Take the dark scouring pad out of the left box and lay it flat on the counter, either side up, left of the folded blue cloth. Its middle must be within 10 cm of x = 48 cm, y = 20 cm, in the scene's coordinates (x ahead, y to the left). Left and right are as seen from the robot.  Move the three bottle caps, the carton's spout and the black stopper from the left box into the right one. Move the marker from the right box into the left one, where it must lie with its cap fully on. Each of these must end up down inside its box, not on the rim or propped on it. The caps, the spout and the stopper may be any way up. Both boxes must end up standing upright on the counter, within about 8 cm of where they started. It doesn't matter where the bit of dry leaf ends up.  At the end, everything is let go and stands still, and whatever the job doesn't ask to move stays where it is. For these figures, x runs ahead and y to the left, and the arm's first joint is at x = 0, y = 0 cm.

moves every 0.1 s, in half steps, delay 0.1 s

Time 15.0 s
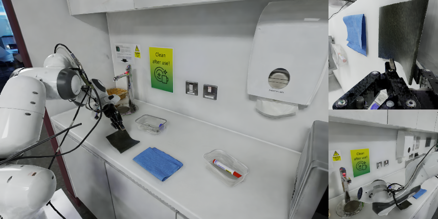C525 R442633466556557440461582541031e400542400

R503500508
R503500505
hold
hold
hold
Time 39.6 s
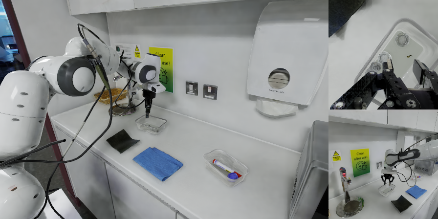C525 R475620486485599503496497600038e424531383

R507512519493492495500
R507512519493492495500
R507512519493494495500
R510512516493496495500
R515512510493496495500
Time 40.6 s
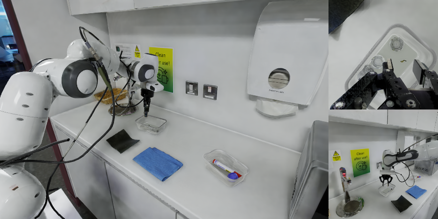C525 R472621490486599500490499599038e424534386

R511506508
R507502505
R504496503
R502494500
R500496498
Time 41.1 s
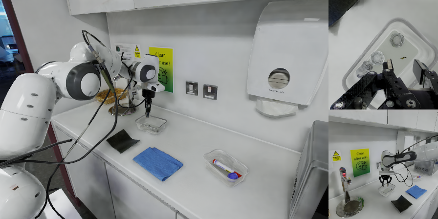C525 R474622491487599498489500599038e425536388

R498498498
R499500496
R499500496
R499500496
R497500495
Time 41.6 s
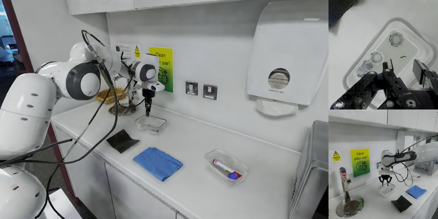C525 R474622491488599498490501600038e425536388

R497500495
R497500495
R497500495
R497500495
hold
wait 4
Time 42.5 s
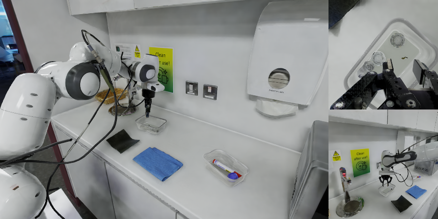C525 R474622491487599498490501600038e425536388

hold
hold
R501502504
R501502504
R497524504
R492546503
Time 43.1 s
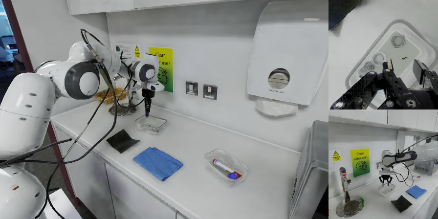C525 R474622490487599498490501600038e425535387

R488566502
R488572502
R492560503
R495552505
R499544508
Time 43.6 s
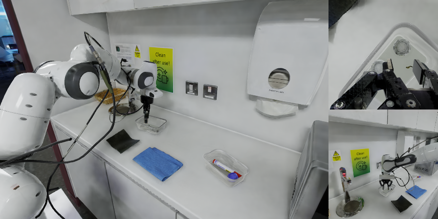C525 R471631489488599497490501599038e424536388

R499540508
R501536510
R501532510
R500526512
R502520512
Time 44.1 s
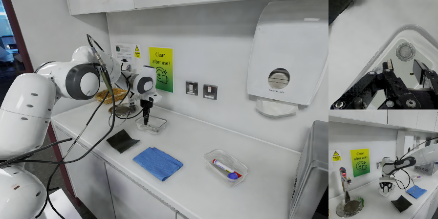C525 R471637489488599497490501599038e424536388

R502514512
R504512513
R504510513
R498512512
R493514509
R487512508
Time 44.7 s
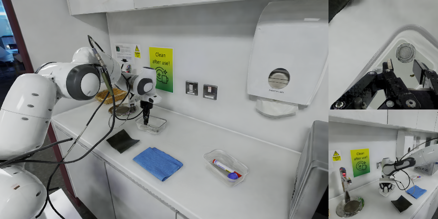C525 R470638489488599498490501599038e425537389

R487508506
R491506505
R495502503
hold
hold
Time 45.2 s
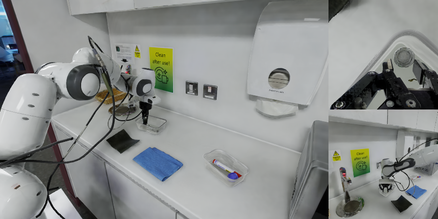C525 R469640490488599498490501599038e424537389

hold
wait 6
R498502502500500502462
R500502500500500502462
R500502500500500502465
R500502500500500502471
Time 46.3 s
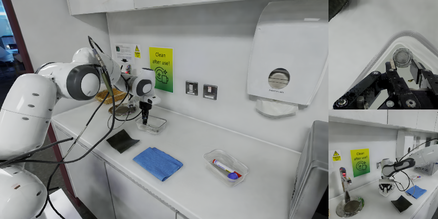C525 R469640490488599498490501600029e424537389

R500500500500500500471
R500500500500500500471
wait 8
R500458500
R500414500
R510378489500494500490
R514352474498490502490
R531374450498484502490
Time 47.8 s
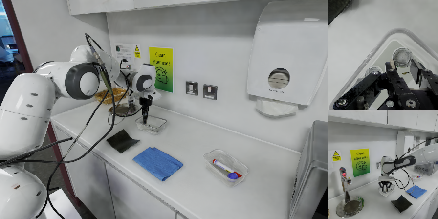C525 R470631491488599499490499600029e424535388

R546408432498480502490
R553442425496480501490
R556470417496480501490
R556484413496482499490
R552488412496482499490
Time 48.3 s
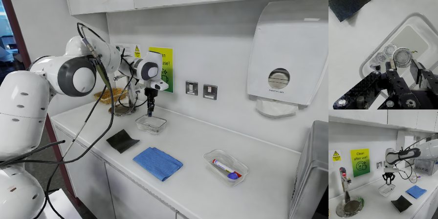C525 R480617482487599499482498598029e425531382

R553488408496482499490
R553486406496482499490
R551484408496484499490
R553484408496484497490
R553484406496482497490
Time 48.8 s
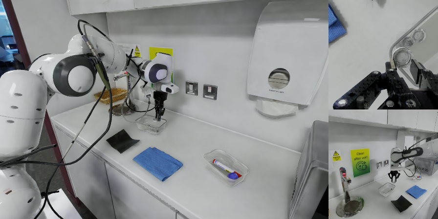C525 R492618469487599498474499596029e428529377

R551486410496482497490
R553486408496482497490
R555486409496482497490
R555486411496482497490
R555486409496482497490
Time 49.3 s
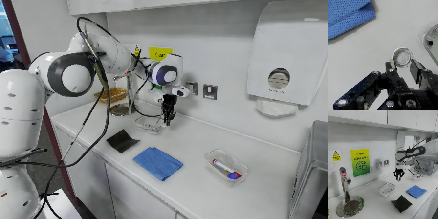C525 R503618456487599497466498594029e430527373

R555486409494482497490
R553486410494482497490
R555484409494482497490
R555484407494482499490
R553484408494482499490
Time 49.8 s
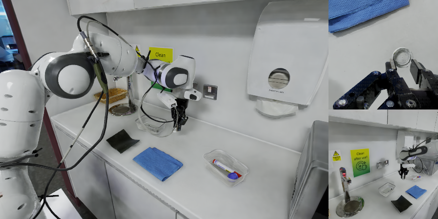C525 R515618443488599497459498591029e433527369

R555484409494482499490
R557484411494482499490
R556484415494482499490
R558486415494482499490
R562486416492482499490
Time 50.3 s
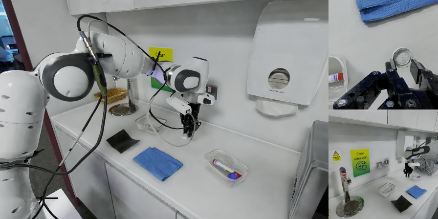C525 R525617430488599497452497588029e436526366

R564488420492482499490
R568490420492482499490
R569490421492482499490
R569490421492482499490
R569490421492482499490
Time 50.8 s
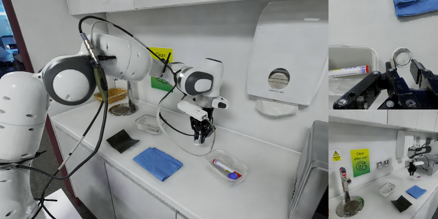C525 R538617415489599496445498583029e440528363

R571490421494480501490
R569490423494482501490
R569500423492480501490
R569508423492480499490
R566514428492478499490
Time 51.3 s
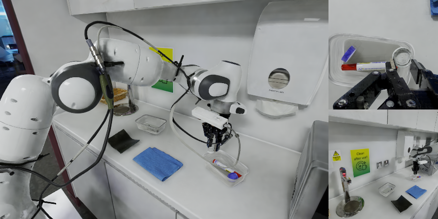C525 R549617401490599495438498578029e446532360

R554536443492480499490
R543554455492482499490
R535564468492482499490
R529548480494486497490
R524542485495488495490
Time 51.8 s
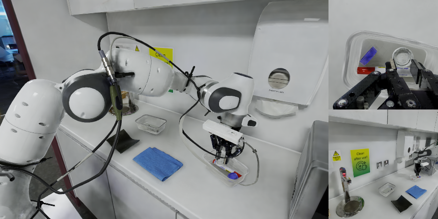C525 R556627393489599493432497573029e452537360

R520532489495492495490
R516528490495494495490
R514526490495494495490
R512522489495494495490
R509518491497494495490
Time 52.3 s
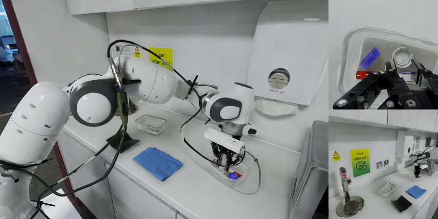C525 R557635393489599493430497572029e454540360

R507516491497494495490
R507514491497494495490
R507514491497494495490
R507512491497494495490
R505506493497494495490
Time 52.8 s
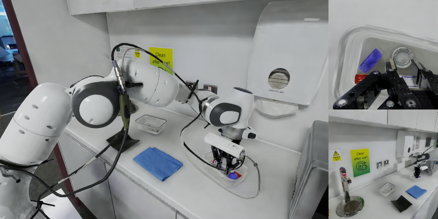C525 R558639392489599492430498572029e455541361

R505500493497494495490
R505500493497494495514
R505500493496494497512
R505500493496494497512
R505498493496496497505
